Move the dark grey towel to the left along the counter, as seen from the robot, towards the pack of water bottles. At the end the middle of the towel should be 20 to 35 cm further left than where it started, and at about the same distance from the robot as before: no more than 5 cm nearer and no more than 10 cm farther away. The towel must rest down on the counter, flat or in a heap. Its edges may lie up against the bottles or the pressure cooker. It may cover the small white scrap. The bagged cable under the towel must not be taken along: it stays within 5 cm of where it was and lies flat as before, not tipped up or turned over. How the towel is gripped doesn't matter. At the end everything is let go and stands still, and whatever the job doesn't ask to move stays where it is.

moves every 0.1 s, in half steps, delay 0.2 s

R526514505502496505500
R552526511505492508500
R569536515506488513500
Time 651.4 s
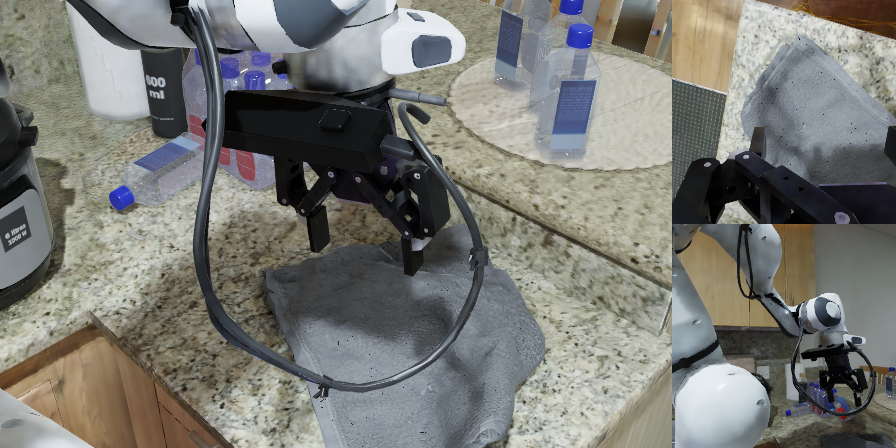C536 R505611385513599491416515551085e444503292

R583544518507486515500
R590546523506486517500
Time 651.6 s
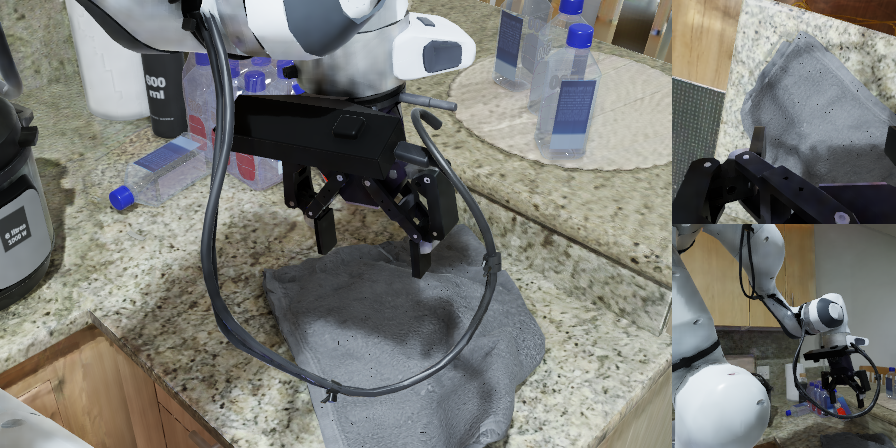C536 R508612385511599492414514550085e446503294

R592548528506486517500
R571536527505488515500
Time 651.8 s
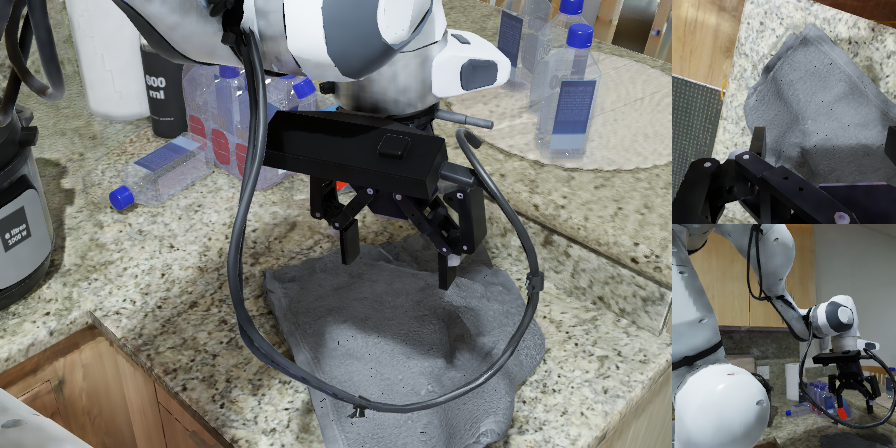C536 R514615386508599494412510547085e449502297

R571538527506488513500
R573540527508488514500
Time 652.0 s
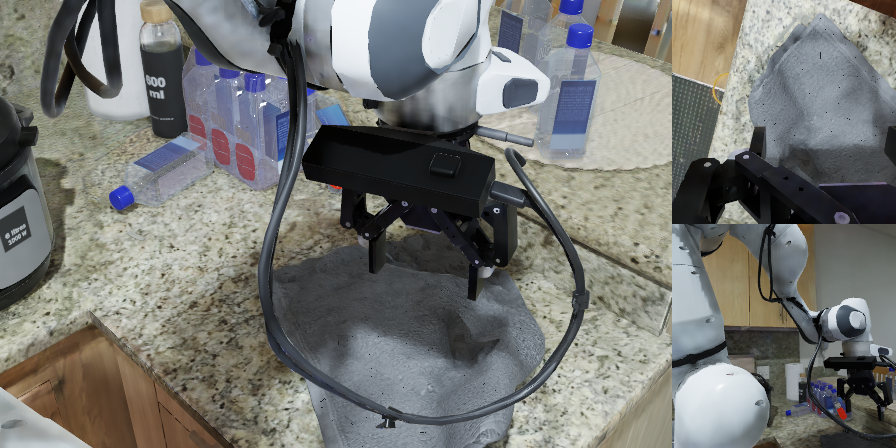C536 R520619387505600496411506545085e454501302

R581544528509486516500
R564534522506490513500
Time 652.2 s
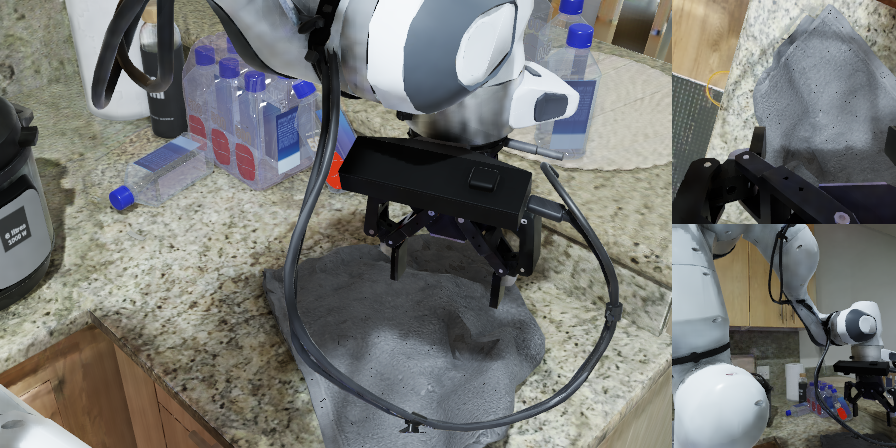C536 R524622388502600497409503542085e458501307

R566538523507490511500
R562538523507488511500
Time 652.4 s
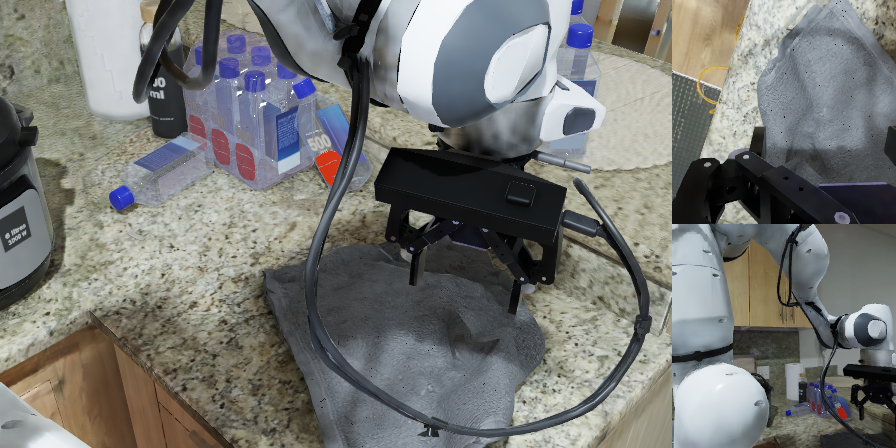C536 R529625389498600499408499540085e462501311

R558538522507488511500
R551532517507490509500
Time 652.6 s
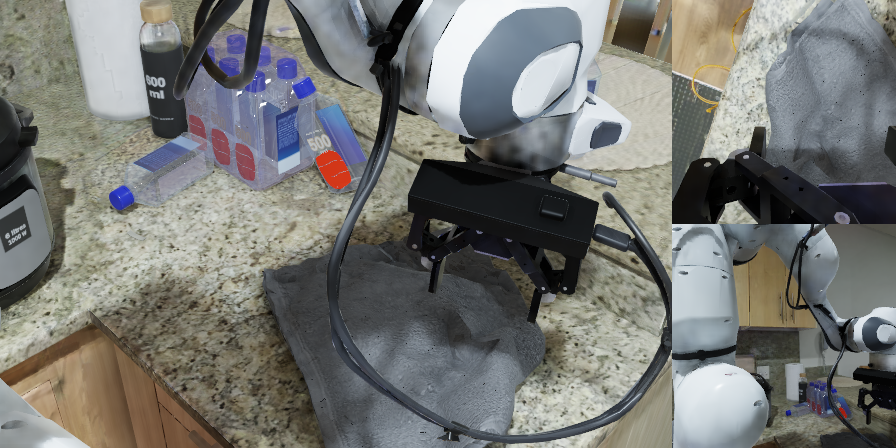C536 R533627390495600500408496538085e466502315

R545530517505492508500
R535528515506494507500
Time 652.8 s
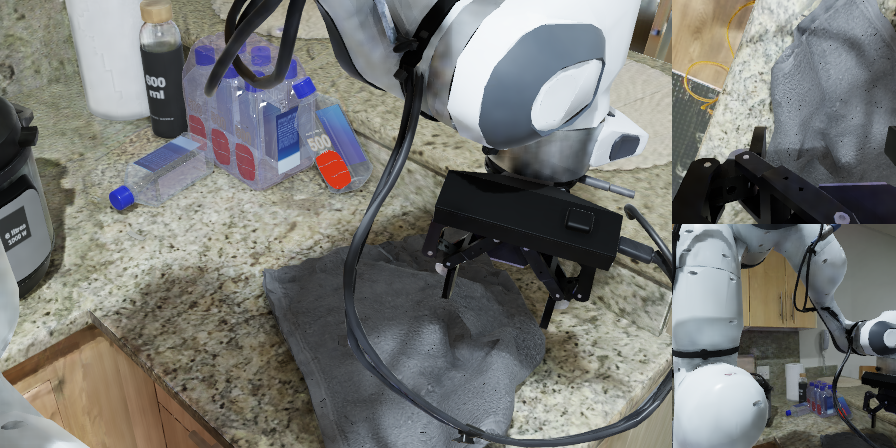C536 R537631391492600501407492535085e469503320

R529524515506494507500
R526520512505494504500
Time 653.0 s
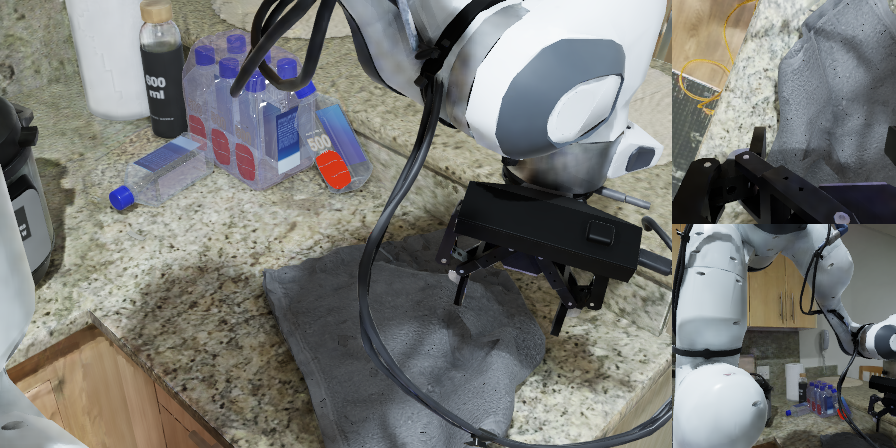C536 R539633391491600501406491534085e471504322

R524518511505496504500
R522516508505496504500
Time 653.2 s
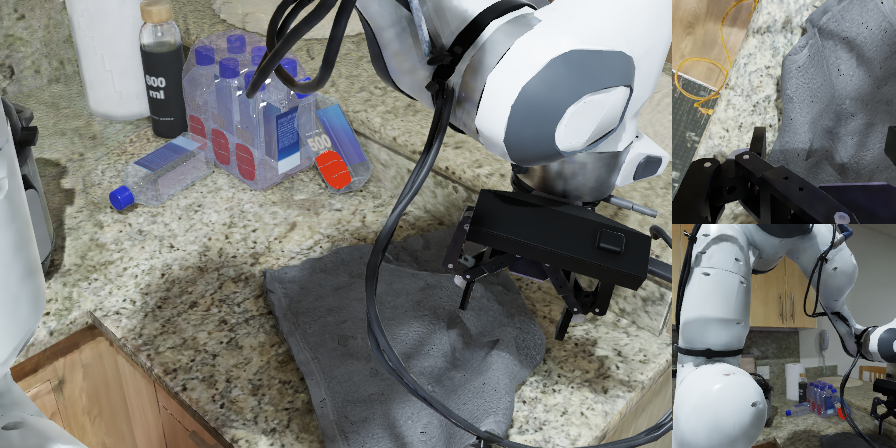C536 R540635392489599501406489532085e473505324

R522516508505496504500
R522516508505496504500
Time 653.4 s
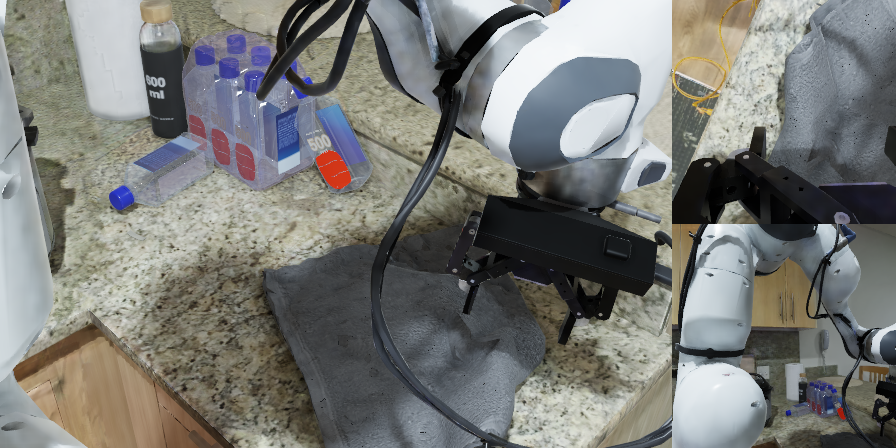C536 R541636392488599502406488532085e474505325

R519510507506496502500
R516506508
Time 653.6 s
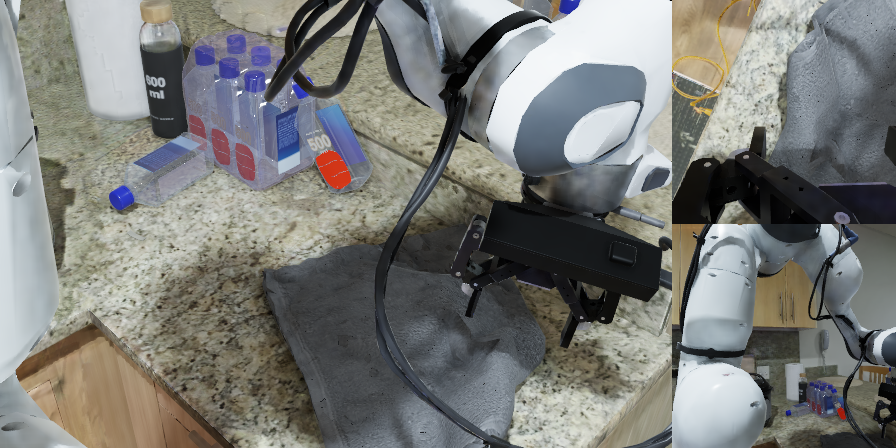C536 R542638392487599502406487531085e476506327

R512502507
R511498506
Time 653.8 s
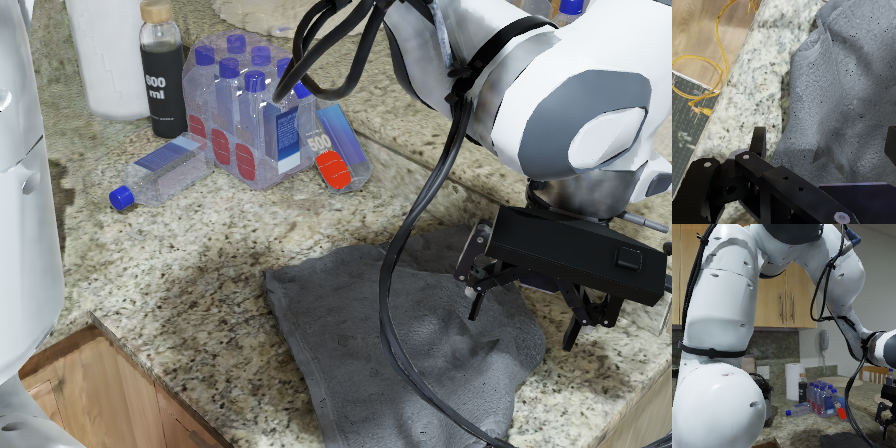C536 R543639393487599502406487530085e477507328

R509496505
R509496505
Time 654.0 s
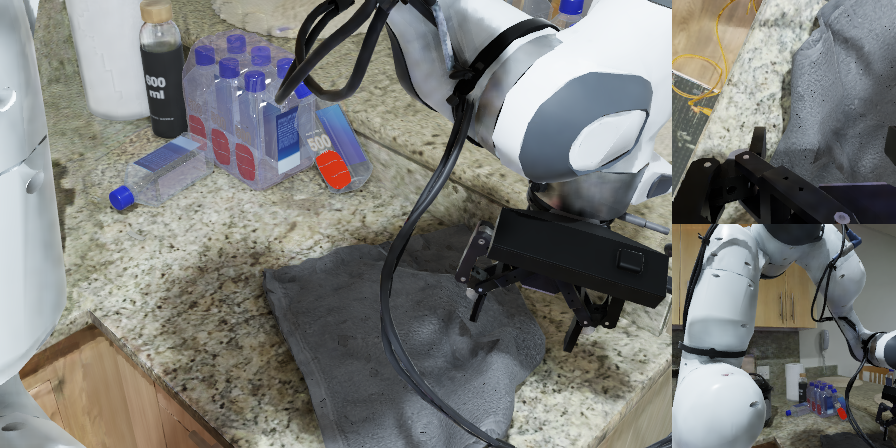C536 R543639393487599502405487530085e477507328

R509498503
R506500502
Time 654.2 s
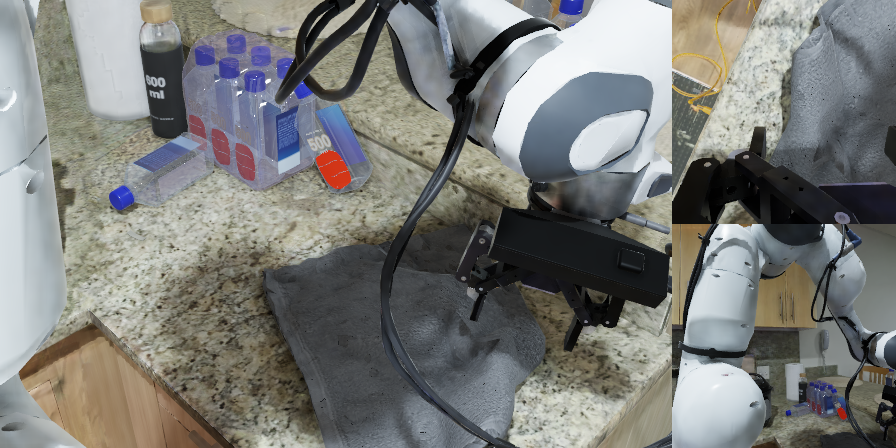C536 R543638393487599503405486529085e477507328

hold
hold
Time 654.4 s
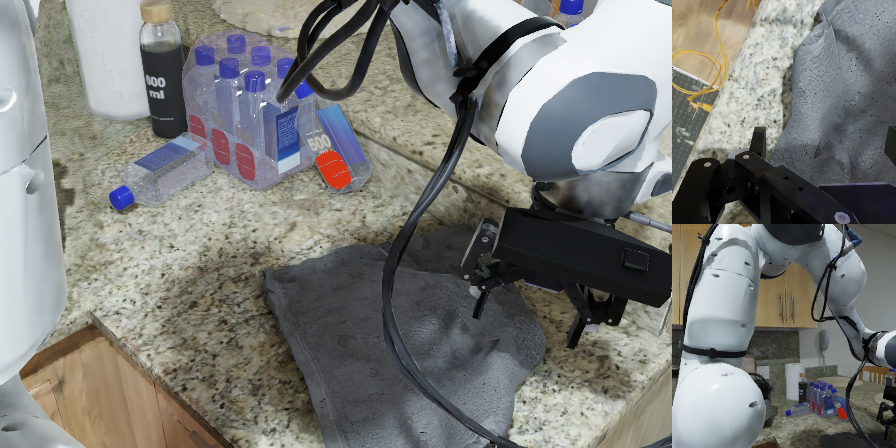C536 R544638393487599504405486529085e477507328

hold
hold
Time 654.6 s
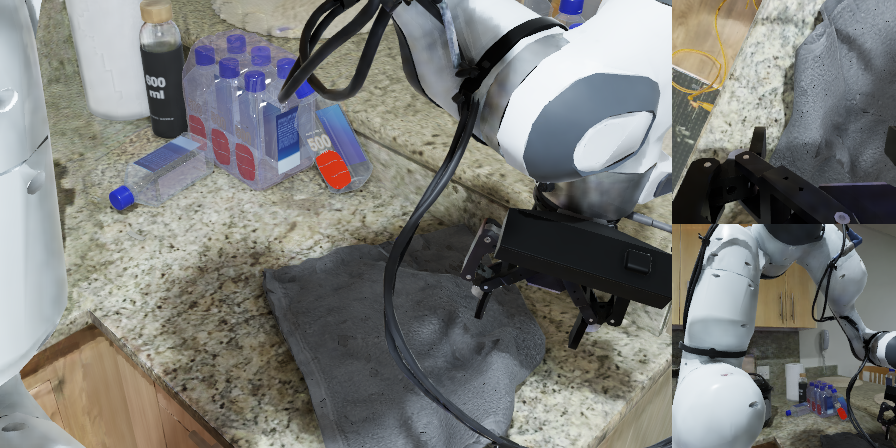C536 R544638393487599504405486529085e477507328

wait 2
R500528500503500510500
R497558501506500519500
R501570498505500521500
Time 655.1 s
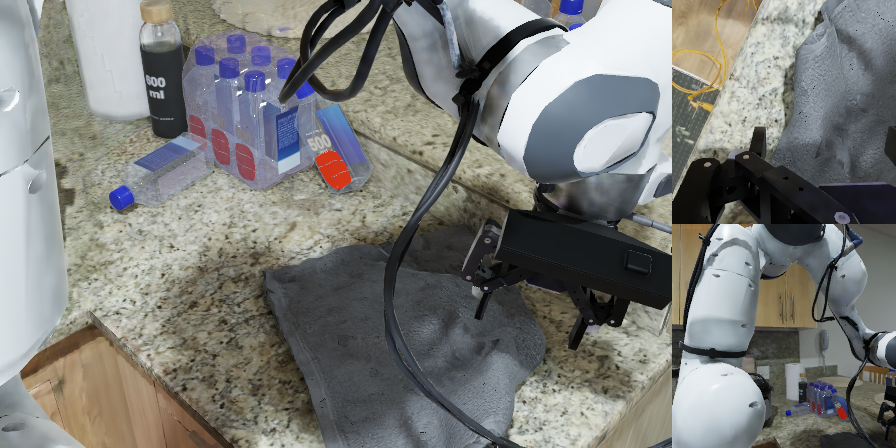C536 R544639393486599504405485529085e477507328

R499586497504500525500
R493588502505500527500
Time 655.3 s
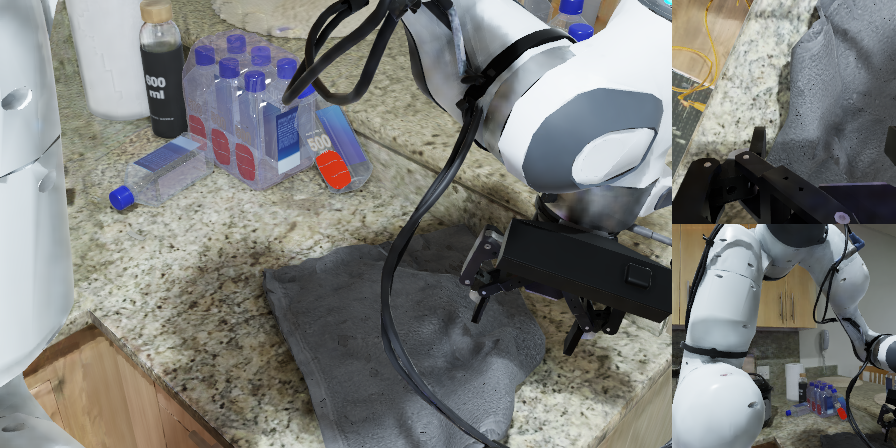C536 R543642394482598507406481529085e479508330

R486582508505498527500
R486562510504498523500
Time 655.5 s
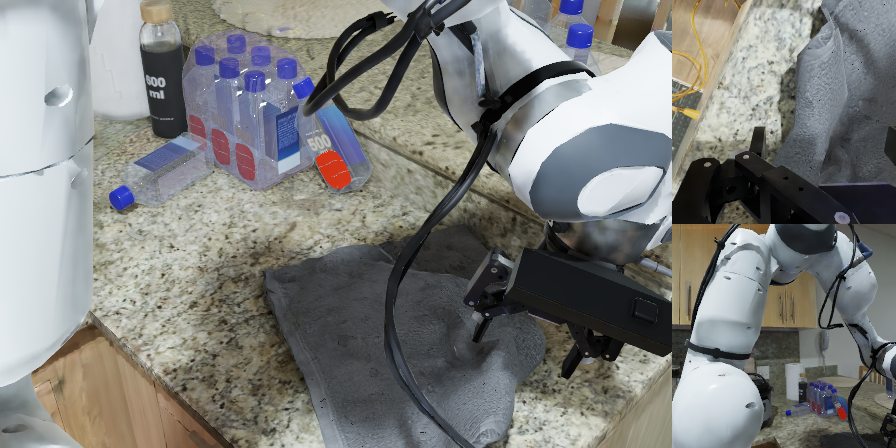C536 R544648393477597508407476529085e483511333

R485550511503498516500
R482536513502498511500
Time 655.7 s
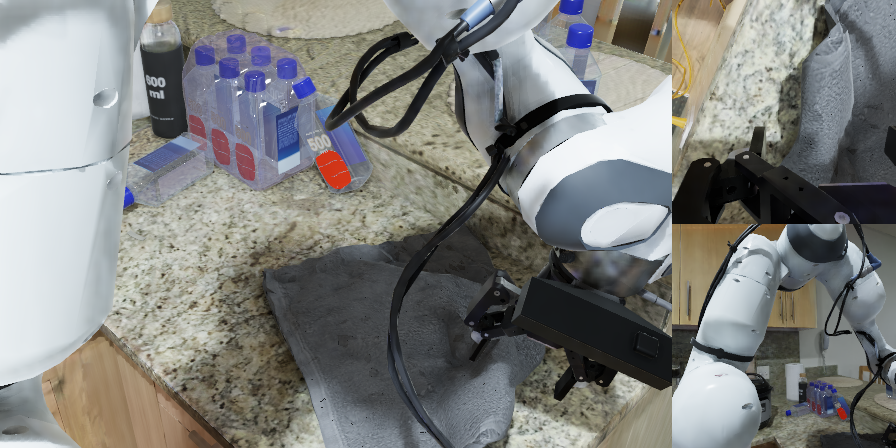C536 R543655393471595510409470529085e487514337

R481528512503498510500
R481522510502500507500
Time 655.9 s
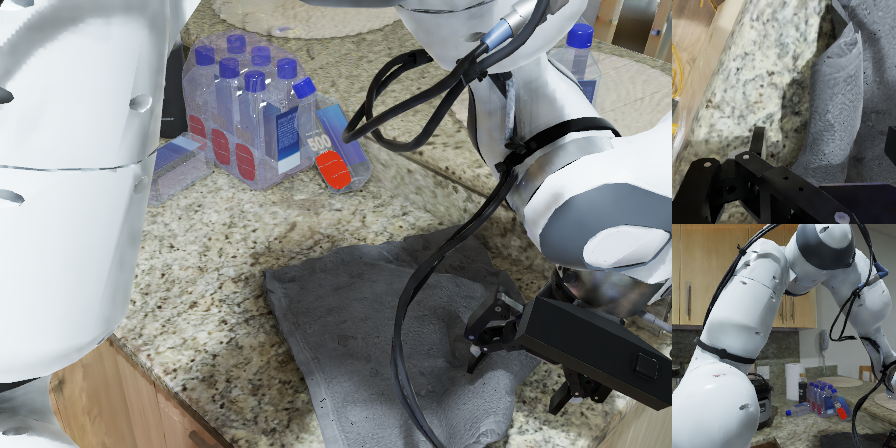C536 R542660393468594510410466528085e491517340

R485518507502500507500
R488518504
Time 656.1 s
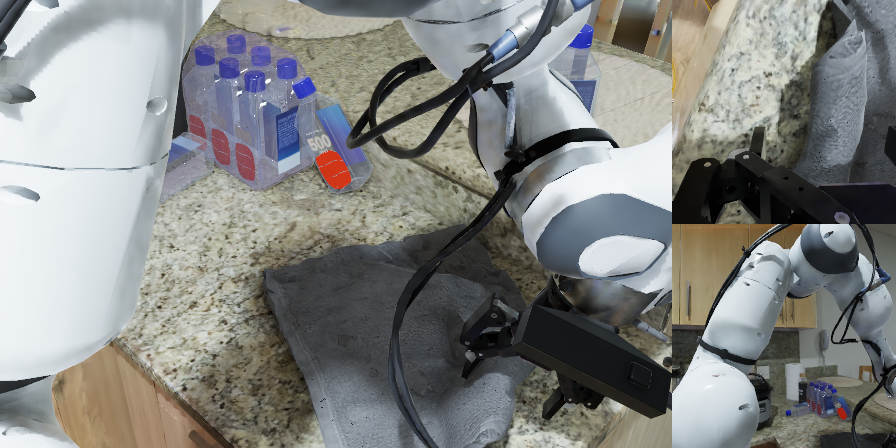C536 R541662394466594510411465528085e492518341

R490516505
R492518505
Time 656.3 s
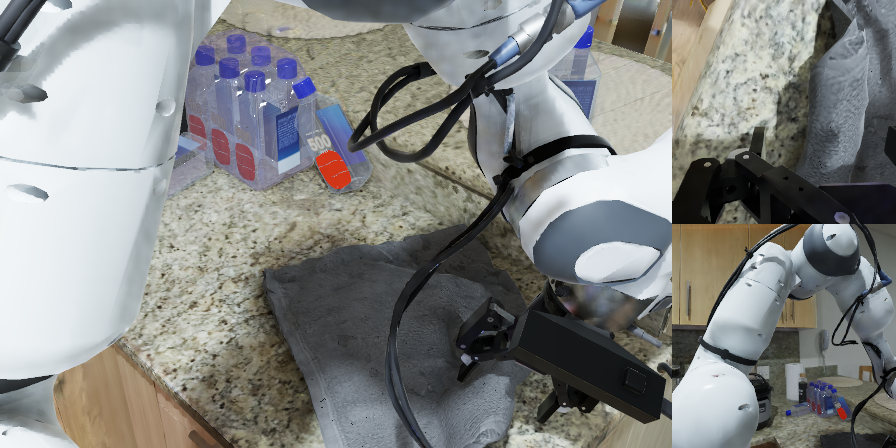C536 R540663394465593510411464528085e492519341

R492518505
R493512506
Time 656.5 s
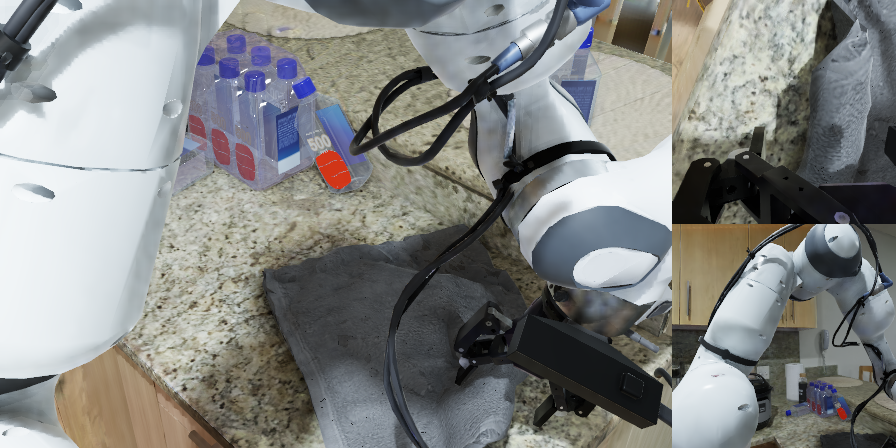C536 R540665394465593511411463528085e493519342

R494506504
R496502505
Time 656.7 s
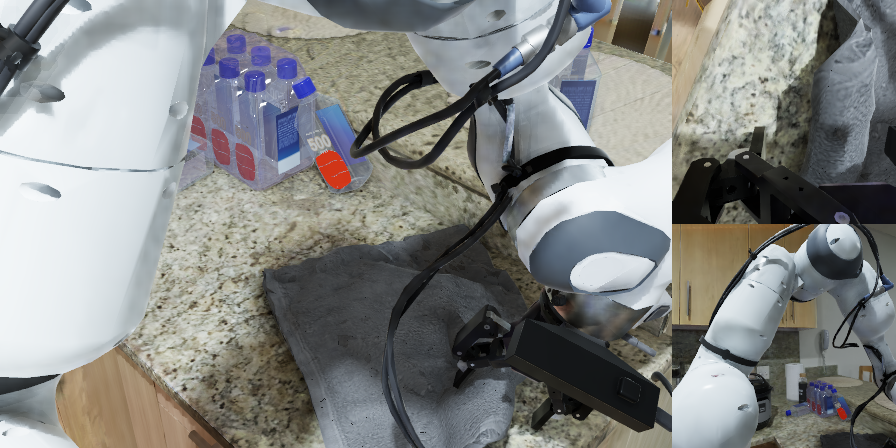C536 R539666394464593510411463528085e494520342

R497498503
R497498503
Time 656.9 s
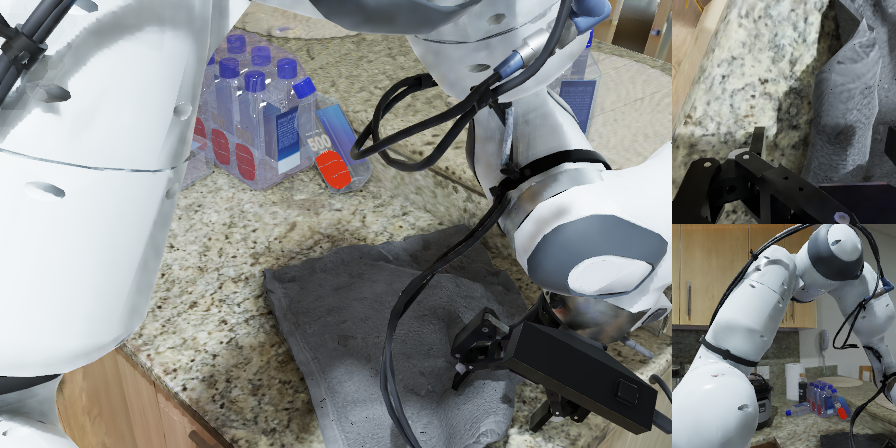C536 R539667394464593510411463528085e494520343

R497498503
R497498503
R497500501
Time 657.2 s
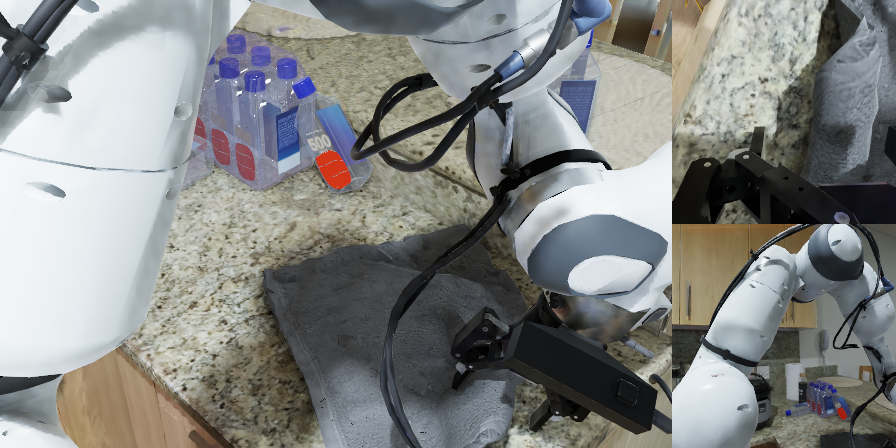C536 R539667395464593511411463528085e494520343

hold
hold
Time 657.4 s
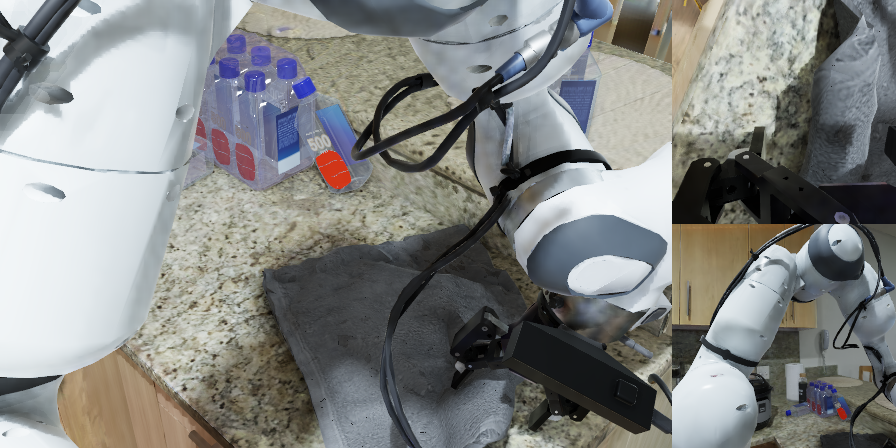C536 R539667395464593511411463528085e494520342

hold
R499500497500500500460
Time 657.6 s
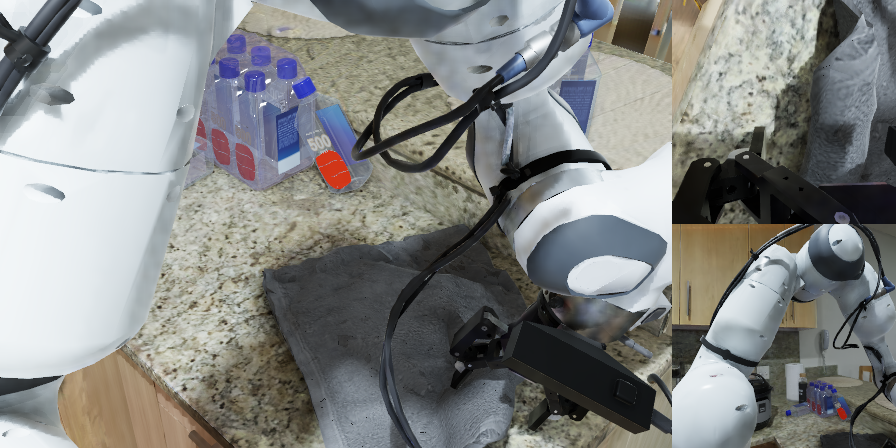C536 R539667395464593511412462528085e494520342

R499500497500500500460
R499500497500500500460
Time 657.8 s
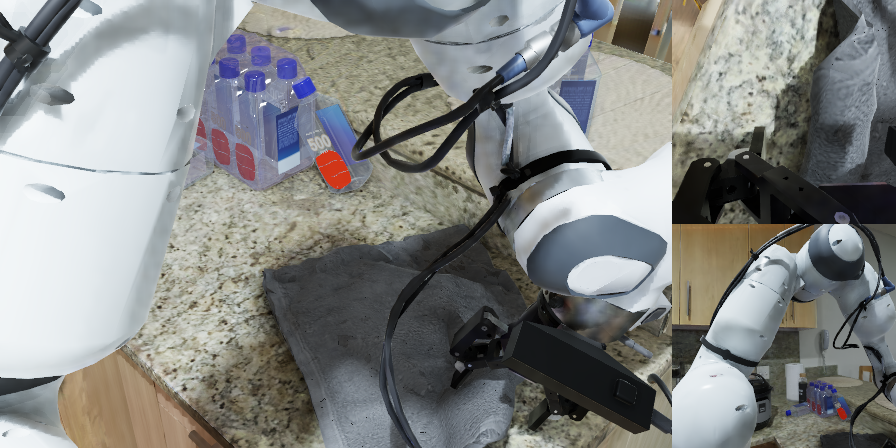C536 R539667395464593511412462528084e494520342

R499500497500500500460
R499500497500500500460
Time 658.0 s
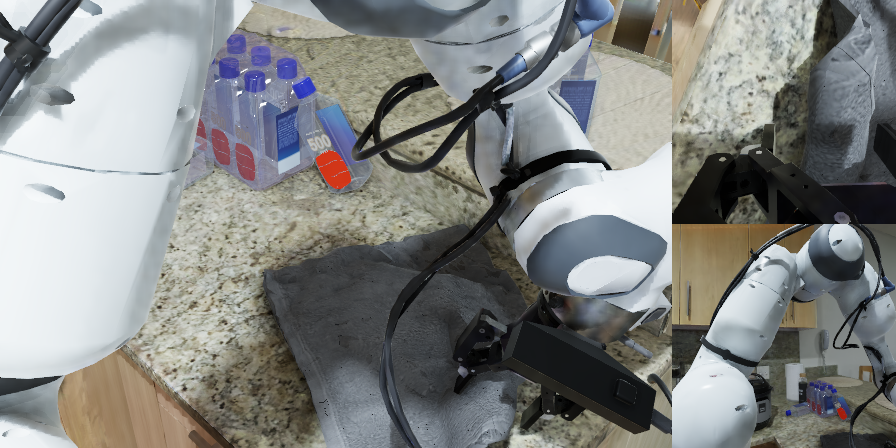C536 R539667395464593511412462528068e494520342

R499500497500500500460
R499500497500500500460
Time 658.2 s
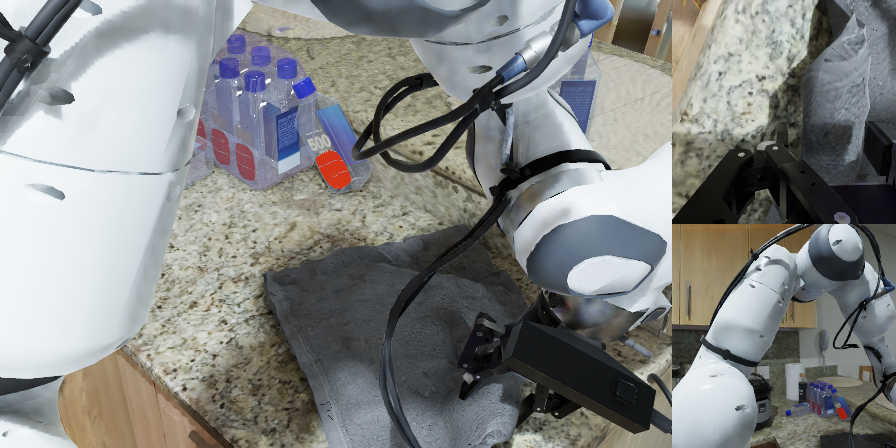C536 R539667395464593511411462528054e494520342

R499500497500500500460
R499500497500500500460
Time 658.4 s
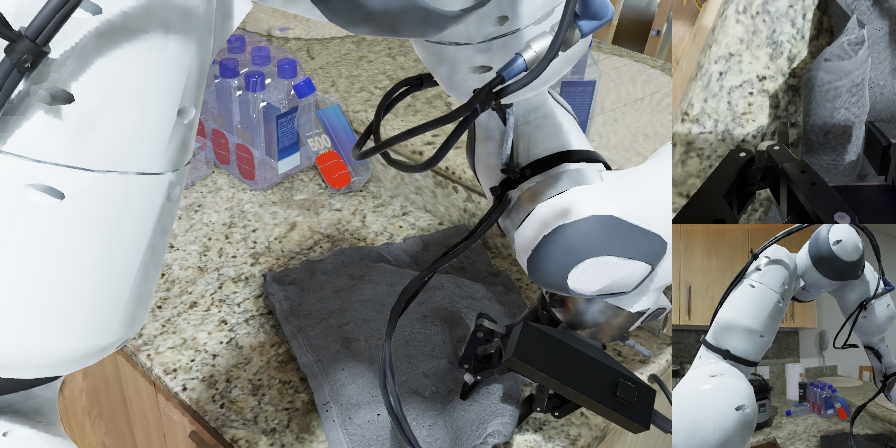C536 R539667395464593511411462528054e494520342

R498500499
R498500499
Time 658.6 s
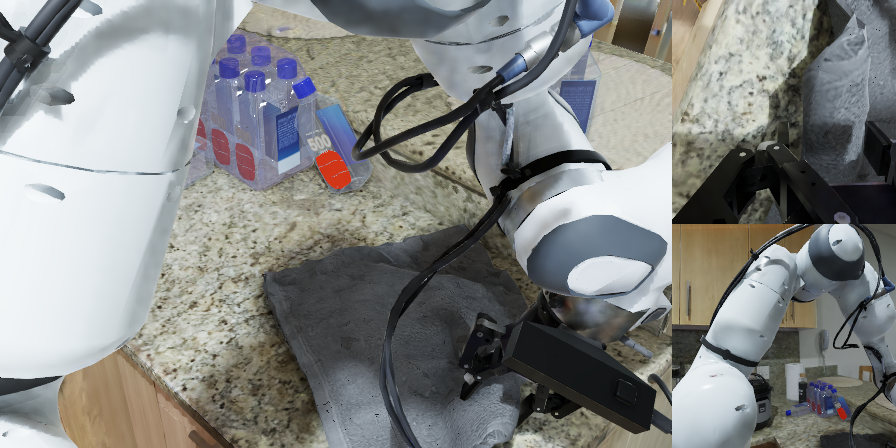C536 R539667395464593511412462528054e494520342

R498500499
hold
R492468504
R488438510
R478396518
R469360525
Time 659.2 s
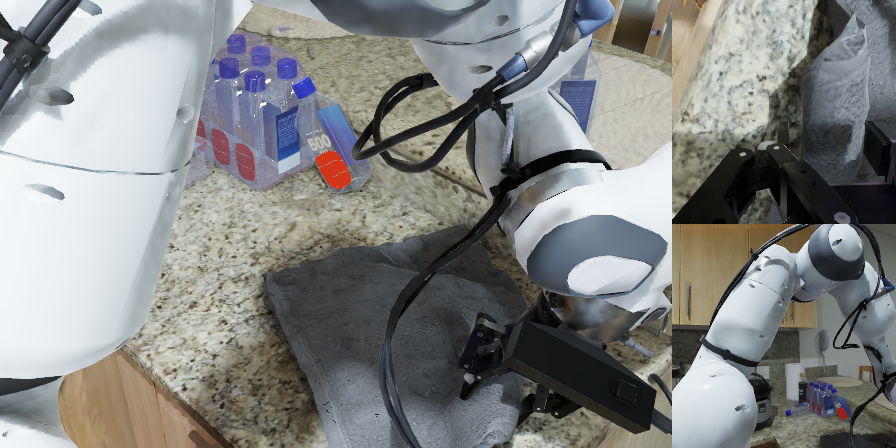C536 R539666395464593511411463527054e494520342

R460336532
R454328536
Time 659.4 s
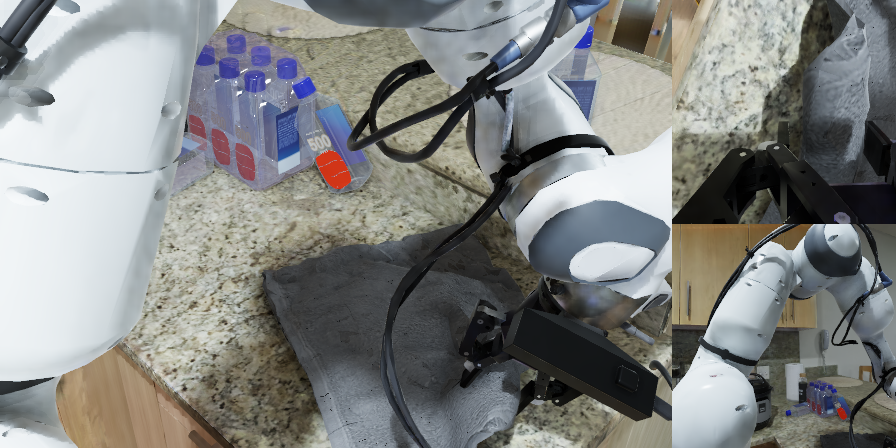C536 R538661397464592513411462526054e492518340

R448332542494502500490
R444340547494502500490
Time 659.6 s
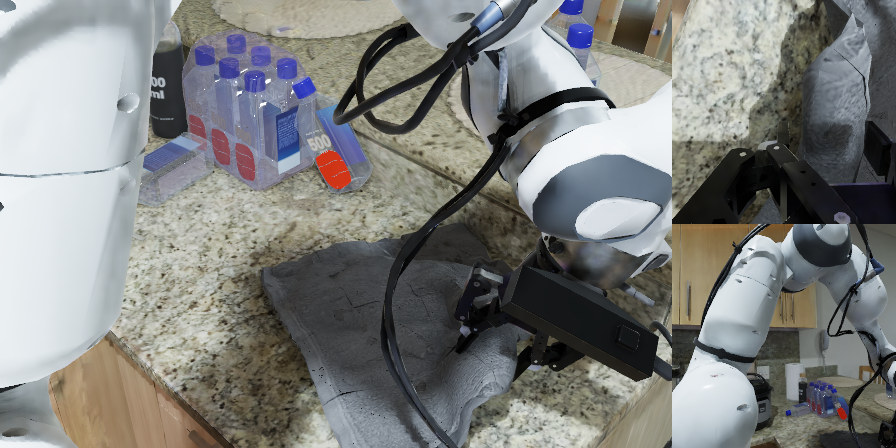C536 R536650400463592513411461525054e487514336

R439354554492504499490
R437362560492504499490
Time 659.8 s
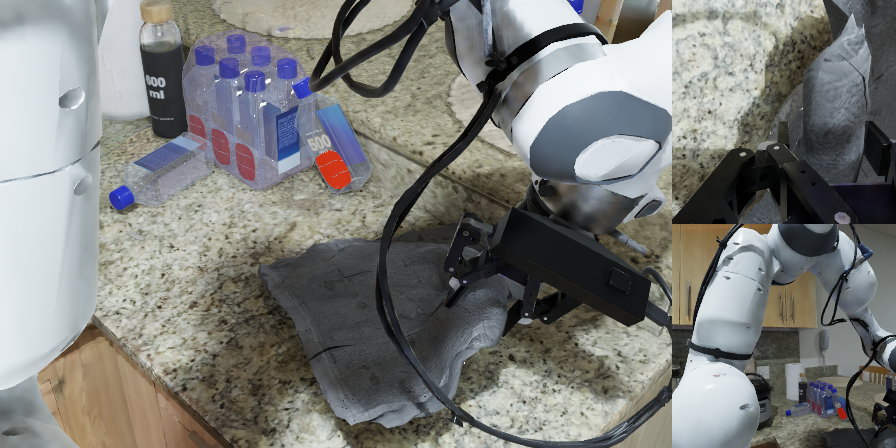C536 R533638404463592514411461525054e482510332

R434372567490502498490
R432376573490502498490
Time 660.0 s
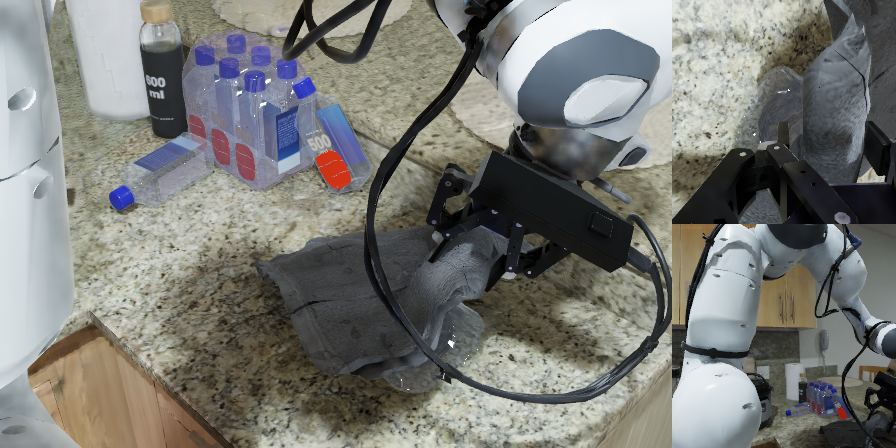C536 R528628409463592515412461525054e477507328

R434386574490502498490
R437394571490502498490
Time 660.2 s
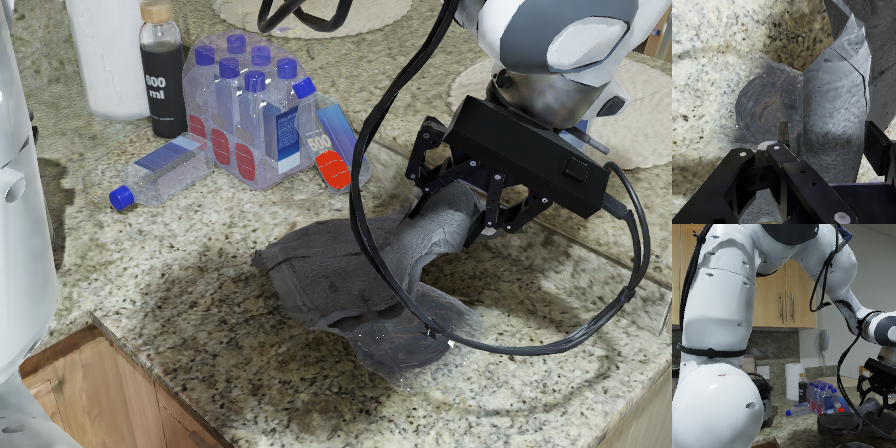C536 R521616416463592515412461525054e473505326

R461426543490502498490
R482456519490502498490
